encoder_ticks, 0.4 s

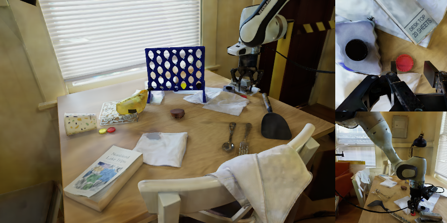R joints -16 33 1 -112 -2 146 -125, 591 -162 42, 0 -1 -100, -92 -38 1, 46. Camera 161 717 451, 65 -59 -48, -70 -71 -7
1863,2427,2060,769,2027,3710,621,46

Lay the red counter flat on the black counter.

1871,2444,2059,769,2025,3727,627,46
